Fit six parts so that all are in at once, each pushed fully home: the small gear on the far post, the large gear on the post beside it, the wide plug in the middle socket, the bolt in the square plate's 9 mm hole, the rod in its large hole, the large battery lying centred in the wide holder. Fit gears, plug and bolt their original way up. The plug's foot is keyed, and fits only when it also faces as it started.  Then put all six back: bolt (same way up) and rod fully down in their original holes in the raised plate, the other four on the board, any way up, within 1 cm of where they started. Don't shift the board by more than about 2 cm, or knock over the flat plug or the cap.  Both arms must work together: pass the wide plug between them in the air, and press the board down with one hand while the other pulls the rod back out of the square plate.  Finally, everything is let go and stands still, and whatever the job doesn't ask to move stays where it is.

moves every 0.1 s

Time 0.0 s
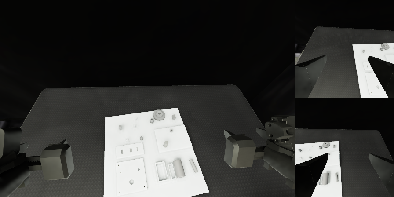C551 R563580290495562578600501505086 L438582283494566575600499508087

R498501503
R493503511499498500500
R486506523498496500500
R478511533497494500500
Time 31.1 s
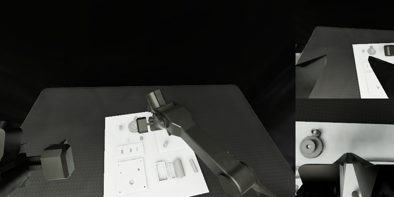C551 R514637326493591541599500517010 L438583283494566575600499508086

R426490439
R438490440
R453493449501501500500
R473495468
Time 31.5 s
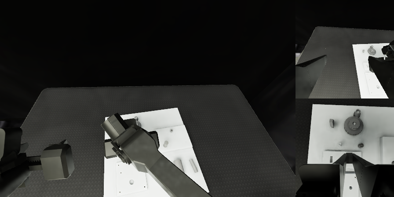C551 R486633301493591542599500517010 L438583283494566575600499508086

R490498487
R499499498
hold
hold
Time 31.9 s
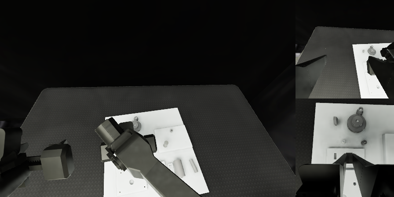C551 R485633300493590542599500516010 L438583283494566575600499508086

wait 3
R500505500
R499508500
R500510500
R500509500
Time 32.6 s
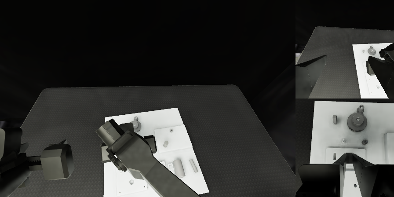C551 R485635300493590542599500516010 L438583283494566575600499508086

R500509500499501500500
R500509500
R499507499
R499506499
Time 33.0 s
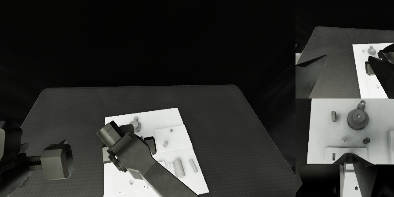C551 R485638300494591542599500516010 L438583283494566575600499508086

R499506500
R499506500
R500505500
R500505499
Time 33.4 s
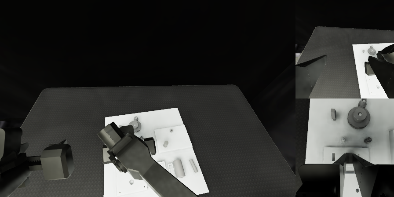C551 R485640300494591542599500516010 L438583283494566575600499508086

R500505500
R500505500
R500505500
R500505500
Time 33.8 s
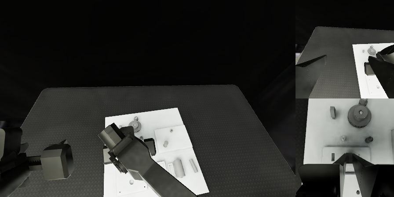C551 R485642300494591542599500516010 L438583283494566575600499508086

R500506500
R500506500
R500506500
R500503500
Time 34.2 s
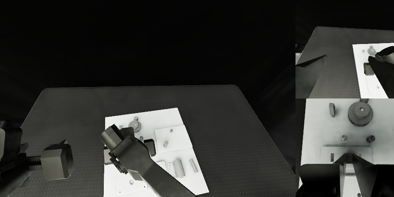C551 R485643300494591542599500516010 L438583283494566575600499508086

R500502500
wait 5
R500499500500500501516
R500498500500500501516
R500499500500500500508
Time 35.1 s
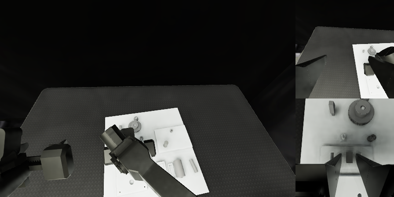C551 R485644299493591541599500516029 L438583283494566575600499508086

R500497501
R499491501
R500486500
R500483500
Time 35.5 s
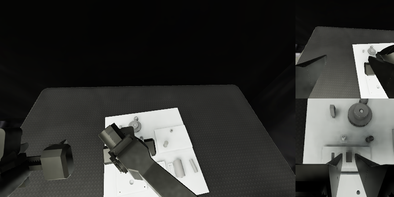C551 R485641299494591541599500516025 L438583283494566575600499508086

R500486501
R500488501
R500487500
R501491500
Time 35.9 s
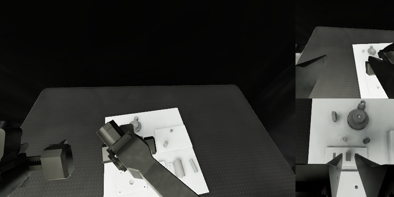C551 R485637300493591541599500516025 L438583283494566575600499508086

R500495500
R500498500
R499498501
R499498501
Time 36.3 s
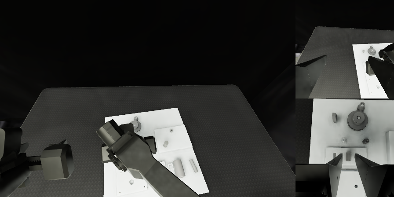C551 R485636300493591542599500516025 L438583283494566575600499508086

hold
hold
hold
R506500505500500499500
R522501515497498497500
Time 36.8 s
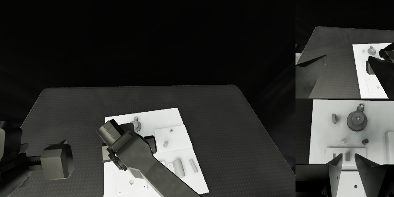C551 R485636300493591542599500516025 L438583283494566575600499508086

R543502527493496495500
R561501535491494495500
R571501535489493496500
R574500531489493497500
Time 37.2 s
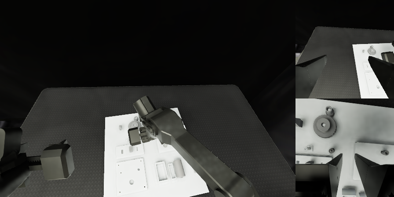C551 R507636312496595530597497522025 L438583283494566575600499508086

R569499523491493499500
R555498515493494501500
R534499509495496501500
R513500503
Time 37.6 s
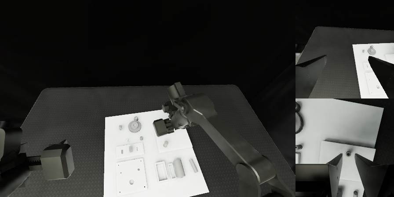C551 R531636319494598519595500530025 L438583283494566575600499508086

hold
hold
hold
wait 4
R500505500
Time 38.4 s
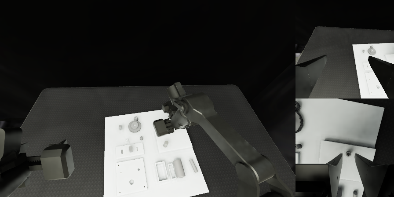C551 R530636319494598518595500530025 L438583283494566575600499508086

R500510500
R500513499
R500511499
R500510500
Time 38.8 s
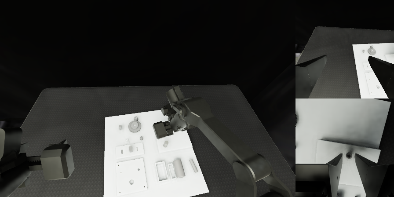C551 R530641319494598518595500530025 L438583283494566575600499508086

R500508500
R499506500
R500503500
R500500500
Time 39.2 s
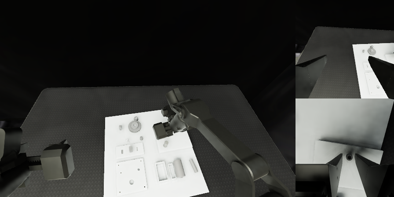C551 R530643319494598518595500530025 L438583283494566575600499508086

R499499500500500500483
R500499500500500500483
R500500500500500500495
hold
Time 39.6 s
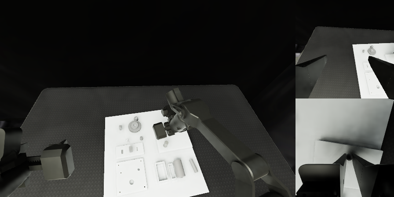C551 R530643319494598518595500530010 L438583283494566575600499508086

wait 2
R500497500
R500493500
R500488500
R501486499
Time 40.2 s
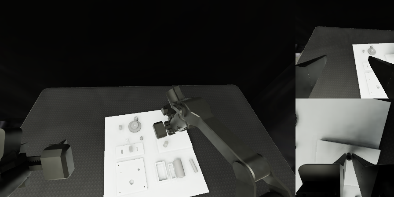C551 R531640319494598518595500530010 L438583283494566575600499508086

R500484499
R500486500
R499492500
R499497500
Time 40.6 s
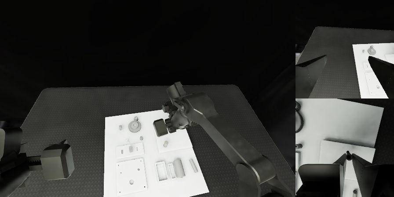C551 R531636319494598518595500530010 L438583283494566575600499508086

hold
hold
R489500493500497500500
R463501474500490500500
R435502449499481500500
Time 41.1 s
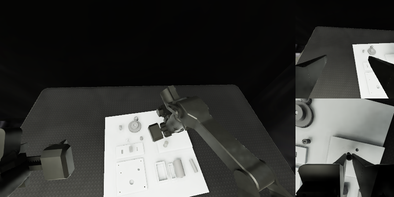C551 R525636315494598518594500535010 L438583283494566575600499508086

R422504427499475500500
R428505417499474500500
R445506423500478500500
R468504448500486500500
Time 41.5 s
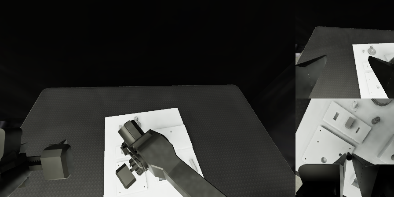C551 R495637283488598513575501566010 L438583283494566575600499508086

R489501478500494500500
R499500497
hold
hold
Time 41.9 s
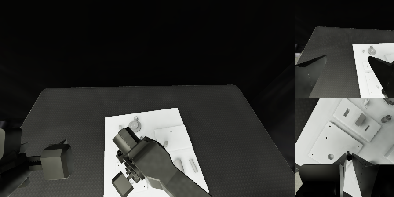C551 R493637280487598513573501568010 L438583283494566575600499508086

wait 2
R500503500
R500504499
R501506500
R501506500
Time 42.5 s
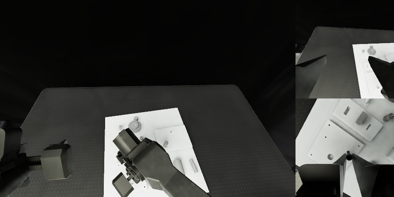C551 R494639280487598513573501568010 L438583283494566575600499508086

R500504500
R500505500
R500505500
R500504500
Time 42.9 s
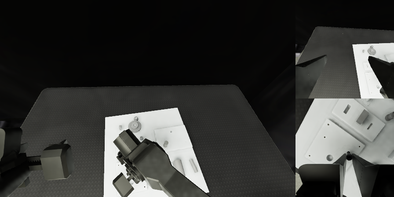C551 R494640280487598513573501568010 L438583283494566575600499508086

R499504500
R499505500
R500507500
R500507500
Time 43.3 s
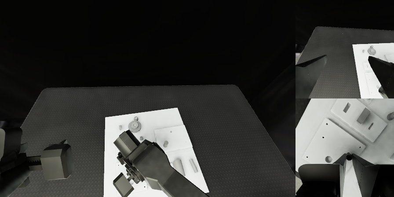C551 R494643280487598513573500568010 L438583283494566575600499508086

R500505500
R500503500
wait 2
R501502499
hold
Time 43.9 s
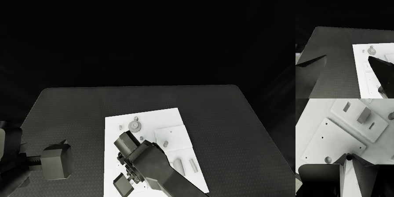C551 R493643280487598513573500568010 L438583283494566575600499508086

hold
hold
R500499500500500499516
R500498500500500499516
R500499500500500500508
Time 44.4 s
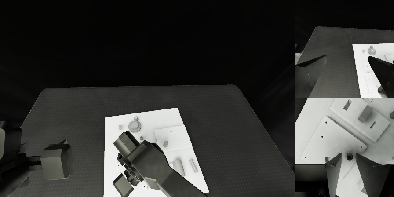C551 R494644280488599512573500568027 L438583283494566575600499508086

hold
R500492500
R500486500
R499482501
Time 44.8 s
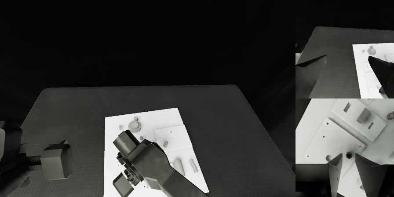C551 R494642280488599513573500568025 L438583283494566575600499508086

R499486501
R500487501
R500486500
R500490501
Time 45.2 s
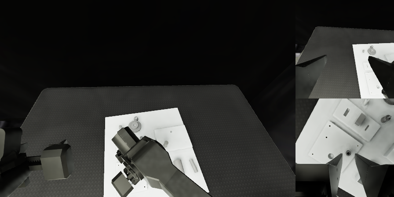C551 R494637280488599513573500568025 L438583283494566575600499508086

R500496500
R500498501
hold
R499498500
R499498500
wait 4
R507498508500503499500
R526495528499510499500
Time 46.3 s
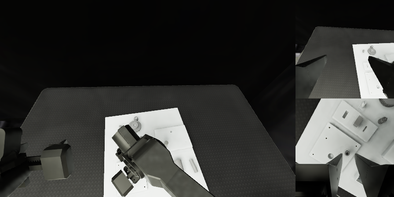C551 R495635282488598513575500566025 L438583283494566575600499508086

R550492548498517499500
R566491556497522498500
R565491547497520498500
R547494529498514499500
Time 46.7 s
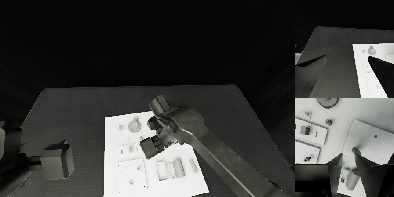C551 R520631301494599512590500544025 L438583283494566575600499508086

R520498511499506500500
R502500502
R498501499
hold
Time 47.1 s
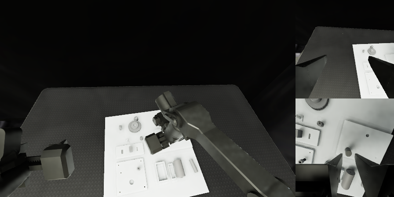C551 R522631303494599512591500541025 L438583283494566575600499508086

hold
hold
R501507500
R500512500
R500514500
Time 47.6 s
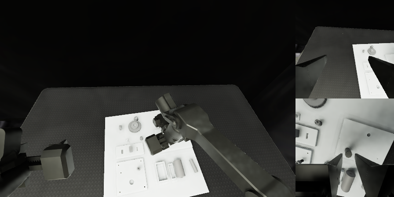C551 R522634303495599512591500541025 L438583283494566575600499508086

R499512500
R500511500
R500510500
R499509500
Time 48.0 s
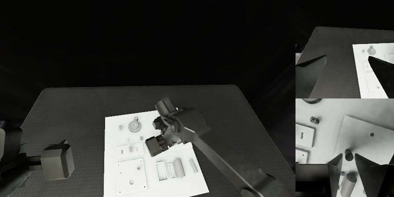C551 R522638302495599512591500541025 L438583283494566575600499508086

R499504500
hold
R500500500500500500484
R500501500499500500484
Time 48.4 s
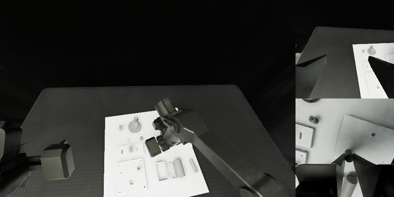C551 R522639302494599512591500541014 L438583283494566575600499508086

R500500500500500500494
hold
hold
hold
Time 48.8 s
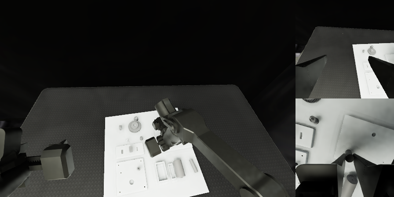C551 R522639302494599512591500541014 L438583283494566575600499508086

R500496501500500500505
R500493500
R501489500
R501486500
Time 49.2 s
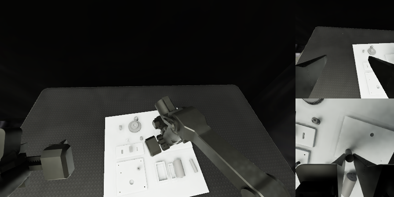C551 R522636303494599511591500541014 L438583283494566575600499508086

R500484499
R500486500
R500493500
R500497500
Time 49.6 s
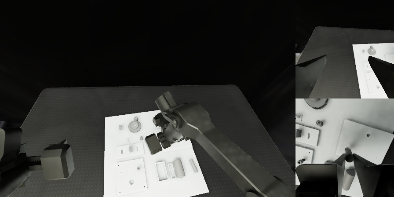C551 R522632303494599511591500541014 L438583283494566575600499508086

hold
hold
R491499494500497500500
R468497477500490500500
R441496455500482500500
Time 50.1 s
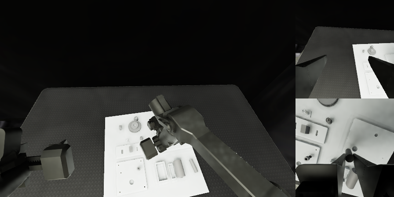C551 R514631297494599511587500549014 L438583283494566575600499508086

R428495436500476500500
R432495428500474501500
R447495434500478501500
R468497455500486501500
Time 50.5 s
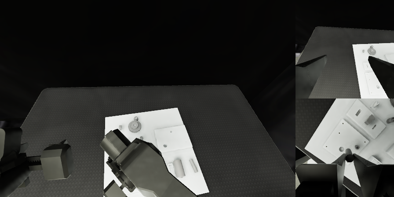C551 R489629271489599508567501574014 L438583283494566575600499508086

R488498481500494500500
R499500497
hold
hold
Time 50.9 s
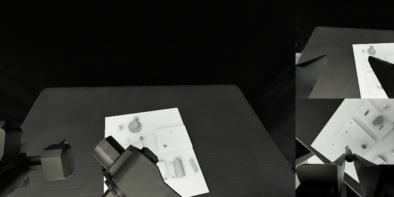C551 R487629269489599507565502576014 L438583283494566575600499508086

hold
hold
R500504500
R500508500
R499510500
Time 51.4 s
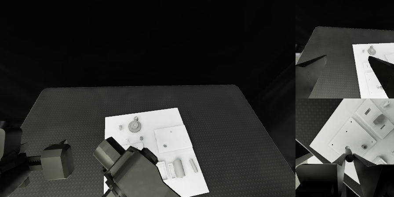C551 R488631269489599507565501576014 L438583283494566575600499508086

R500510500
R500508500
R500507500
R500506500
